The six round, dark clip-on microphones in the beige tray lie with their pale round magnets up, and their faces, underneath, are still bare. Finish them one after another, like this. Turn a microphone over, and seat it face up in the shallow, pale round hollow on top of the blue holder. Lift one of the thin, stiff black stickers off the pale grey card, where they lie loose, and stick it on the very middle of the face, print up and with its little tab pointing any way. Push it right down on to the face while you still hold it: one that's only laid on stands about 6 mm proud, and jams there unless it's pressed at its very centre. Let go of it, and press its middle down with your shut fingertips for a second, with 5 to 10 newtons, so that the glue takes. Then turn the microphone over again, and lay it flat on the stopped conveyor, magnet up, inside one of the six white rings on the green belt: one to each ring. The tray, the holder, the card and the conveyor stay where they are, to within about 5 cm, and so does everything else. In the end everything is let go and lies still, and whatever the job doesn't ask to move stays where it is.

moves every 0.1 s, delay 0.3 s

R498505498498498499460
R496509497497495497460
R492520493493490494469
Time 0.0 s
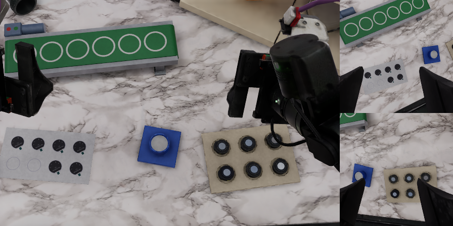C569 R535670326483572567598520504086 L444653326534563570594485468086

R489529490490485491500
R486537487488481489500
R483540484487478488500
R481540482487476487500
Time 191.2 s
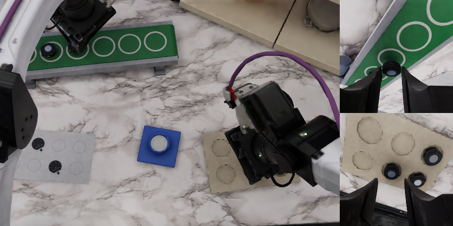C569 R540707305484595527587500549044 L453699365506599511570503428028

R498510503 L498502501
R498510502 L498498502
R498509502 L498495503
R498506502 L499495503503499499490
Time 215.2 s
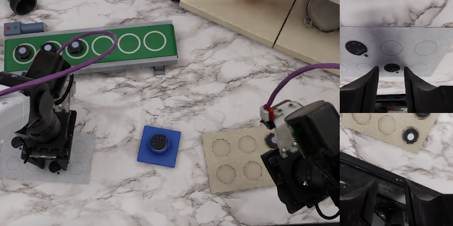C569 R551690290484595528587500550043 L443716307500600499600500494034

L499500501500499500493
L500496501500499500493
L501488501500501500490
L502479501500503500490
L513463504501508500490
L523448507502512500490
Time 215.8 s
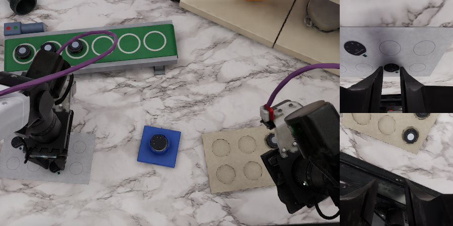C569 R551690290484595528587500550043 L443716307501600499600499494023

L535448509503515499490
L540454506502515500490
L538464501500514501490
L539474500498512501490
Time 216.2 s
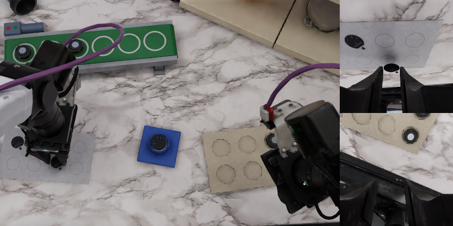C569 R551690290484595528587500550043 L445711308500600497600499491023

L541482501497511502490
L542487502497511502490
L544490503498510501490
L545490504500510501490
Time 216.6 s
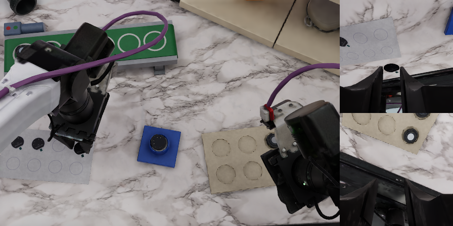C569 R551690290484595528587500550043 L460699312502600501596498472023

L545491504500509501490
L544492504500509501490
L539493503500508501490
L532494502500507501490
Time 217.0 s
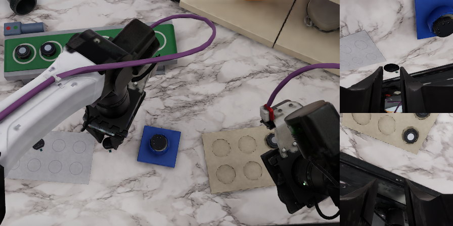C569 R551690290484595528587500550043 L474698314501600499591499459023

L525493501500505501490
L521493501500504501490
L517494501500504501490
L515495500500503501490
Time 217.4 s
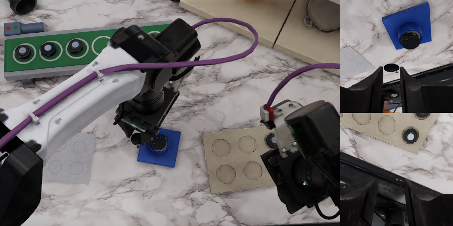C569 R551690290484595528587500550043 L486698316501600499587499451023

L512495499500503501490
L511494499
L510495500
L510497500
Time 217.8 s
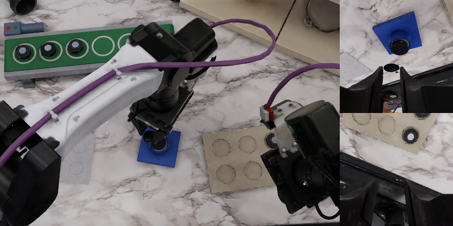C569 R551690290484595528587500550043 L492699317501600499585499448023

L510498500
L508497499
L507495500
L505493500
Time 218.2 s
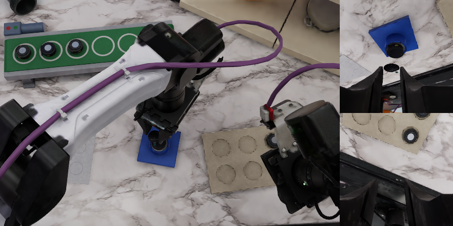C569 R551690290484595528587500550043 L494699317500600498584499446023

L504492500
L504493499
L503493499
L503494499
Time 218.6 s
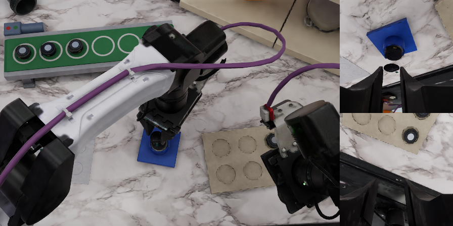C569 R551690290484595528587500550043 L495700317500600498584499446023

L502496499
hold
hold
hold
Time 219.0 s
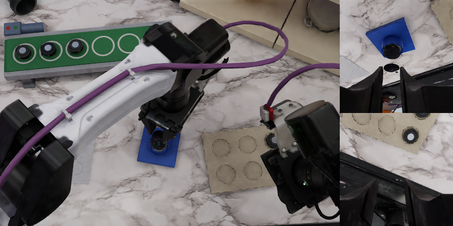C569 R551690290484595528587500550043 L496699317500600499584499446023

hold
hold
L499504502
L499507502
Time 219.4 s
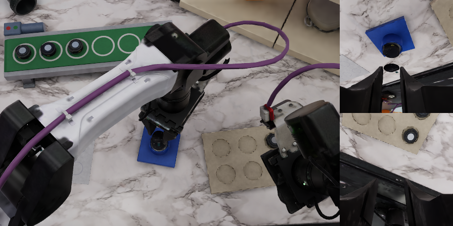C569 R551690290484595528587500550043 L496698317500600499584500446023

L498509502
L499512501
L498515500
L497514499
L497513499
L498512500
L498511500
L498510500
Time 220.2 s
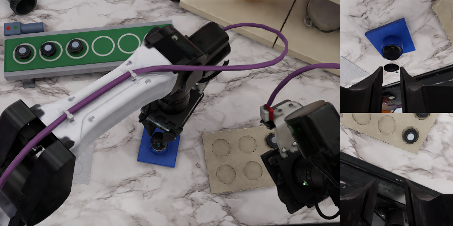C569 R551690290484595528587500550043 L496700317500600499584500446023

L497510499
L497509499
L496509498
L497509498
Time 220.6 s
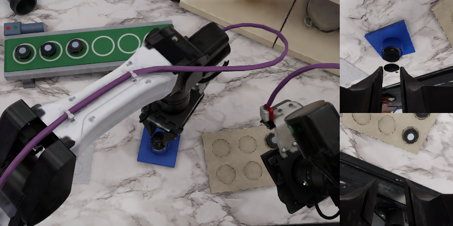C569 R551690290484595528587500550043 L496701317500600499584500446023

L497508499
L499504500
L500502501
hold
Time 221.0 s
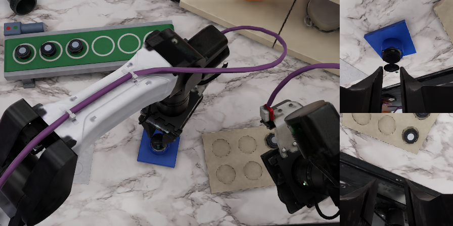C569 R551690290484595528587500550043 L495702317499600499584500446023

hold
hold
hold
L499502501
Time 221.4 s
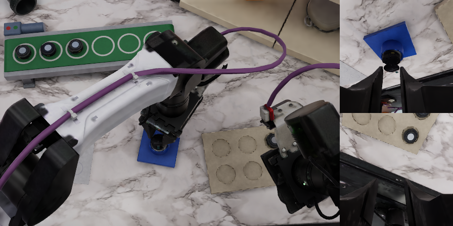C569 R551690290484595528587500550043 L495703317500600499584500446023

L500505501
L500507501
L500508501
L500508501
L500507502
L500509501
L500510501
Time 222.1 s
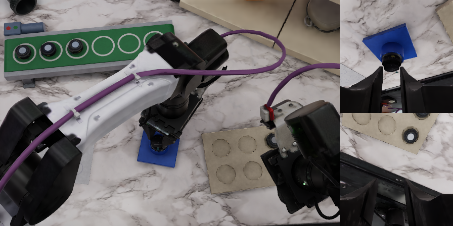C569 R551690290484595528587500550043 L495705317499600498584500446023

L500510501
L500513501
L500513501
L500513501
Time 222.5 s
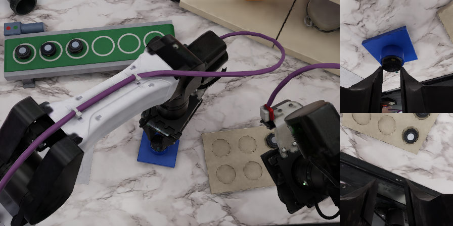C569 R551690290484595528587500550043 L495706317499600498584500446023

L500513501
L500513501
L500513501
L500513501
L500513501
L500513501
L500513501
L500513501
L500513501
L500513501
L500513501
L500503501500501500525
L500493501500501500525
L501490501500501500521
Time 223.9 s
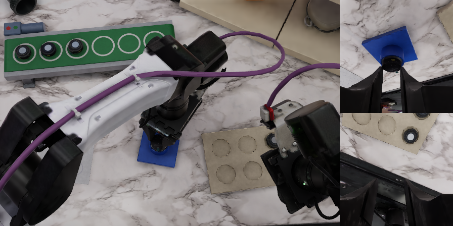C569 R551690290484595528587500550043 L495706317500600499584500446023

L502486501
L503486502
L503488503
L502491502
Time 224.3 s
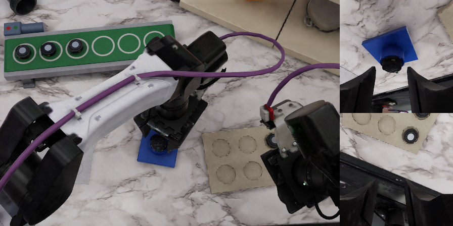C569 R551690290484595528587500550043 L495706317500600499584500446046

L502492501
L502492502
L503492502
L502493502
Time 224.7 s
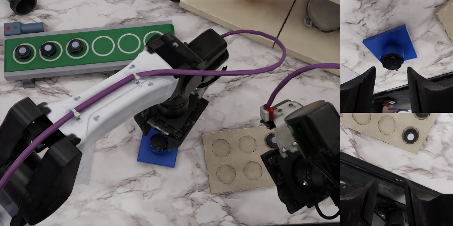C569 R551690290484595528587500550043 L495705317499600499584500445046

L501496501
hold
hold
hold
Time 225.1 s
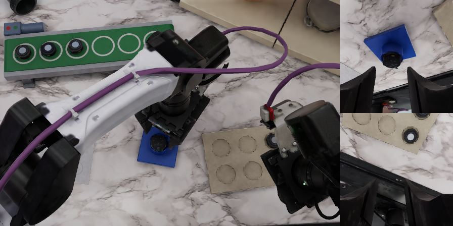C569 R551690290484595528587500550043 L496703318500600499584500445046

hold
hold
L500500499500500499460
L499501499500500499460
L499503499500500499464
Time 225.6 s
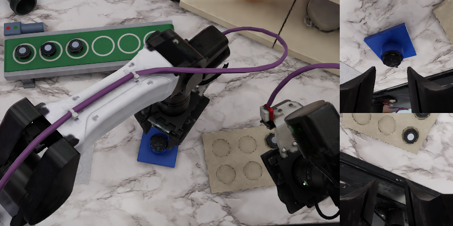C569 R551690290484595528587500550043 L496703317500600499584500445046

L499505499500500499493
L499508498
L498511498
L498515498
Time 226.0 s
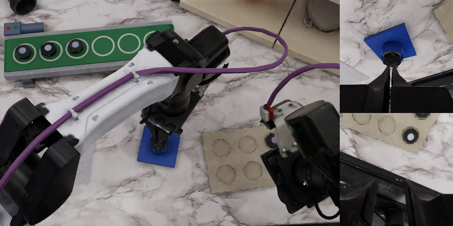C569 R551690290484595528587500550043 L496703317500600499584500445000

L499516498
L499519499
L499521499
L499519499
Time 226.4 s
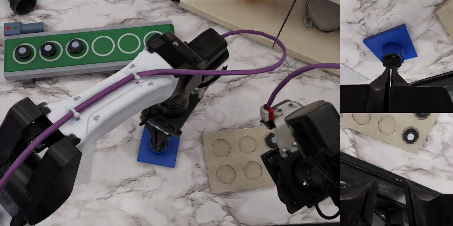C569 R551690290484595528587500550043 L495705317499600499583500445000

L499519498
L499519498
L499519499
L499519499
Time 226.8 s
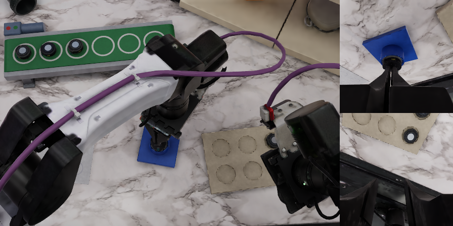C569 R551690290484595528587500550043 L495706317500600499583500445000

L499519499
L499519498
L499519498
L499519499
L499519499
L499519498
L499519498
L499514499
L499509498
L499503498
L499496499
L491486498500501499500
L484477499502503497500
R497500501 L471472498504505495500
R495501502 L460467497507507492500
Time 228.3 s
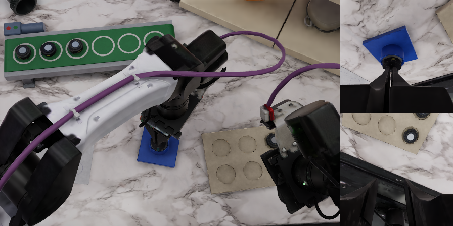C569 R551690290484595528587500550043 L495706317500600499583500445000

R493501503 L456466497509509490500
R488500506501501500500 L458471500510510488500
R483499508501502501500 L461479502510511488500
R480498511502503501500 L462486501509512489500
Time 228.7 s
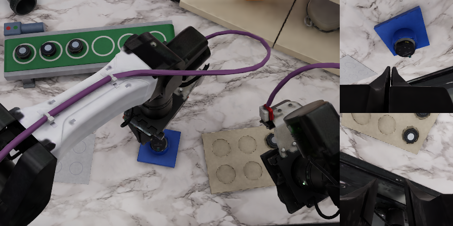C569 R551690290484595527587500550043 L486700315501600500581499442000

R474498516503505501500 L463488500509513489500
R468499519503506501500 L463488499509513488500
R463499522503506501500 L464487499510513487500
R459500524503507501500 L463488499510514487500
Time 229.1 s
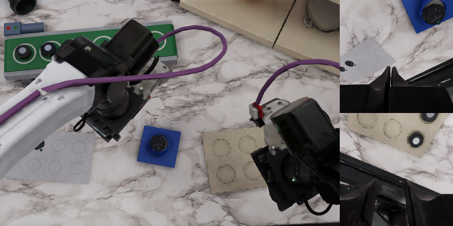C569 R547691291484596525587501550043 L471693315508599508577499436000

R458500525504508501500 L464490499510515487500
R458500524504508501500 L466492498509515488500
R457501524504509500500 L473494498508514489500
R457501524504509500500 L479495498507514490500
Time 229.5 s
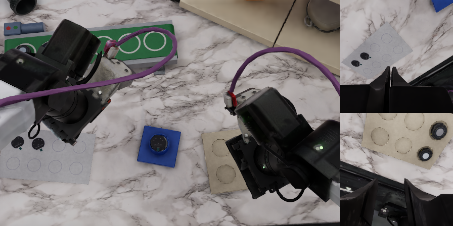C569 R537692296485596525588501548043 L457689314517597515571499430000

R458501524504509500500 L484497497506513490500
R459502523503508500500 L489499496505511491500
R459503522503508500500 L492500495504509492500
R460503521503508500500 L497500494503508493500
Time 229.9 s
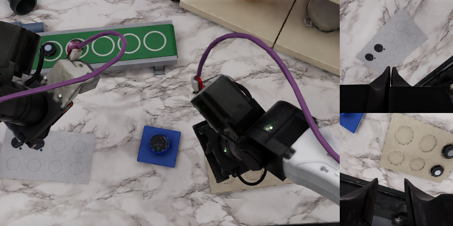C569 R525693302487596526590500544043 L446686314523595520566500425000

R461506519502508500500 L499500494502507493500
R464507517502508499500 L500501493501506494500
R468506515502507499500 L501501492501505494500
R477505509501506498500 L503502492501504494500
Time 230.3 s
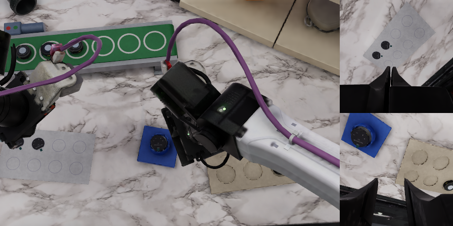C569 R510695310487595528592501538043 L440685315529593523560501420000

R484505505501505497500 L505502492500503494500
R488505504500504497500 L506502493500502495500
R489506503500504497500 L507502494500502495500
R491507502500503496500 L506502494500501495500
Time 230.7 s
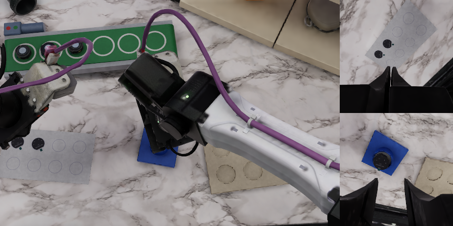C569 R499697315487595530594502534043 L438685314530592523558501418000

R493506500500503496500 L507502494500501495500
R497503498501502496500 L506502495500501496500
R498504498501502497500 L504500498501501497500
R499505498501502497500 L502500501
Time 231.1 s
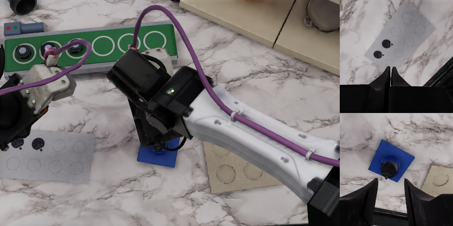C569 R495699317488595530595502532043 L438685314532592522557500418000

R497507498501502497500 L501500502
R496509499501501497500 L500500503
R496506499501501497500 L500500503
R496503500 L499500502
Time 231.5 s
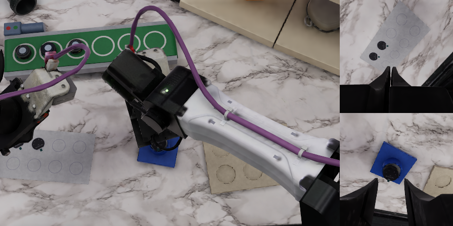C569 R494699318489595530595502531043 L440686312535591522556498417000

R497499500
R498499499
hold
hold
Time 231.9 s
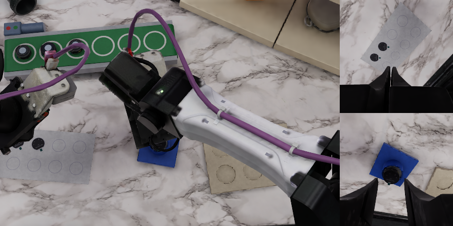C569 R494702318490595529595501531043 L440685313535591523556499417000

hold
hold
hold
R503501500
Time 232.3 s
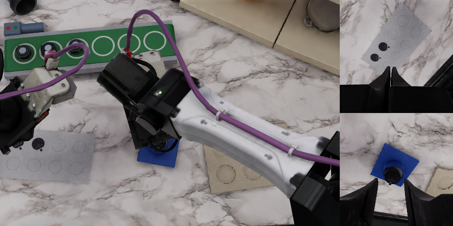C569 R493702318490595530595500530043 L440685313535591523556499417000

R502501500
hold
hold
hold
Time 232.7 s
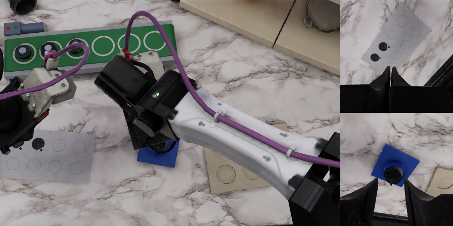C569 R493702317491595531595499530043 L440685313535591523556499417000

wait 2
R501503500
R502506500
R502508500
R503511500
R503514500
R503514499
R503514500
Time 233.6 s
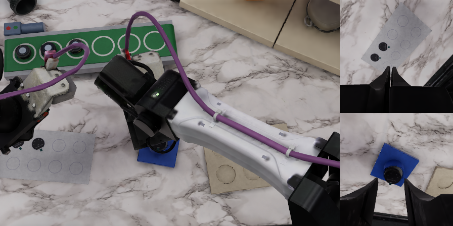C569 R493702317492595531595498530043 L440685313535591523556499417000

R502513500
R502512500
R503511500
R503509500
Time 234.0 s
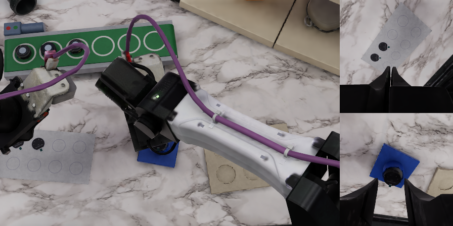C569 R493704317492595531595498530043 L440685313535591523556499417000

R503509500
R503509499
R503507500
R501504501
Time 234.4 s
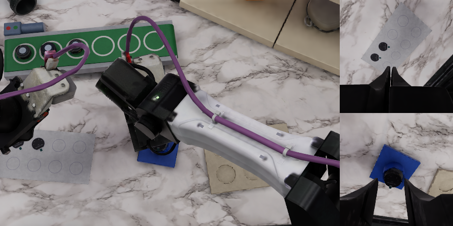C569 R493704317492595531595499530043 L440685313535591523556499417000

hold
hold
hold
hold
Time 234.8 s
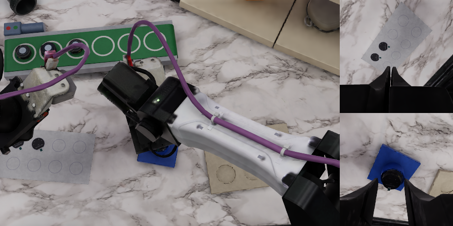C569 R493706317492595531595498530043 L440685313535591523556499417000

hold
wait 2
R501500499500500500474 L501500500499500500540
R501500499500500500475 L500500500499500500540
R500500499500500500481 L500500500499500500540
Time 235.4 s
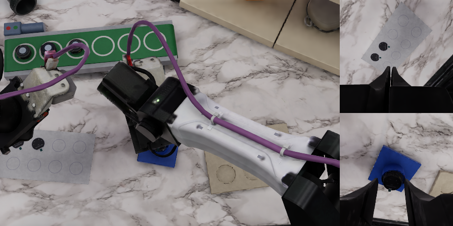C569 R493706317491595531595499530043 L440685313535591523556499417000

R499499500500500501490 L500500500499500500519
R499499500500500501490 L501500500500500500515
R499499500500500501490 L501500501500500500507
R499499499
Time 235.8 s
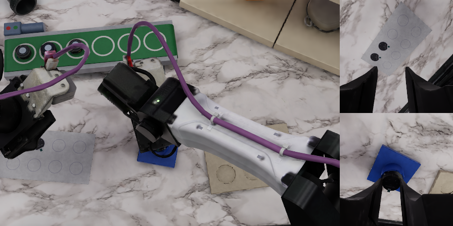C569 R494707317492595531595498530028 L440686313535591523556499417044

R499499500
R499499500
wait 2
R499494500 L504498501501500498500
R498489501 L507498500502501496500
R498482501499500504490 L514497499503502493500
R499475501498500508490 L521497499504503490500
R500471501497501516490 L532496497506505484500
R501467501497501522490 L540495495507506480500
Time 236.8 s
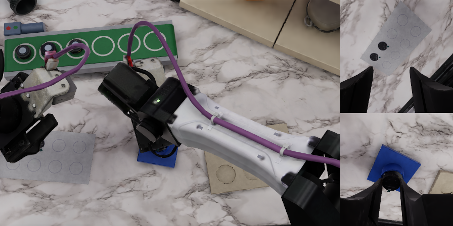C569 R494707317492595531595499530028 L440686313535591522556499417055

R501466500497502526490 L545493495508507477500
R496466503498501529490 L548491497509507476500
R492470503498501530490 L549490498509507475500
R491472502498500531490 L549490499509507474500
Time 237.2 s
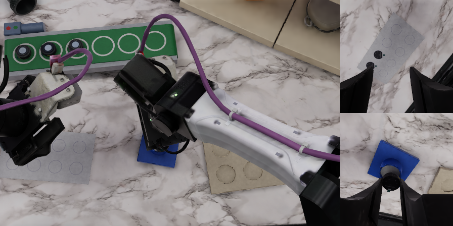C569 R496704316482595525596511527028 L446686312544587524553497415055

R491472503498501531490 L548489499509508474500
R490469503498501532490 L548488500510508474500
R490467504498501533490 L549486500510508474500
R491467503498501534490 L549485500510508473500
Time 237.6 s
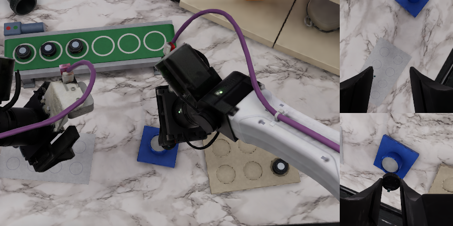C569 R499700316461590521591535523028 L457686311560576527546494412055

R492467503498501534490 L549483500511508473500
R493467502498501534490 L548482501511508473500
R493465502499501534490 L548481501511509473500
R493465502499501534490 L547478502512509473500
